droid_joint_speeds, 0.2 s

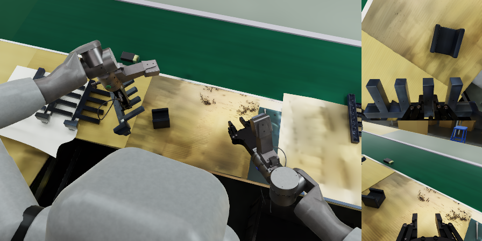R joints 27 63 -66 -114 54 2 -16, 454 -108 175, 75 55 -37, 59 -81 0, 31. L joints -71 53 85 -89 -33 62 -45, 464 260 114, 10 -13 -99, -82 -57 -1, 14. Camera -1 -49 1025, 44 12 -89, 25 -97 0

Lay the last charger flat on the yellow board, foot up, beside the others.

[0.00, 0.00, 0.00, 0.00, 0.00, 0.00, 0.00, 0.55, -0.45, -0.31, 0.72, 0.34, 0.56, -0.34, -0.69, 1.00]
